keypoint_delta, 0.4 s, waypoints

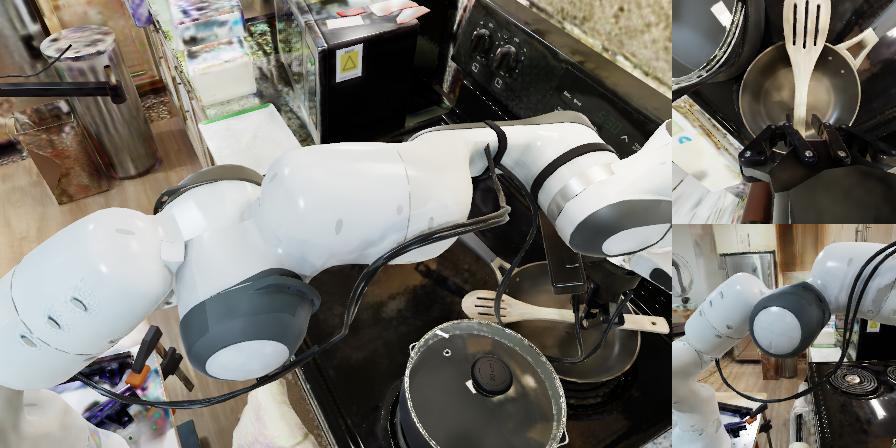R 374 665 393, 2 100 1, 13 -1 99, 42. Camera 790, 0 76 65, 100 0 0

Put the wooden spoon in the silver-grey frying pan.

R495500501499498490502500506
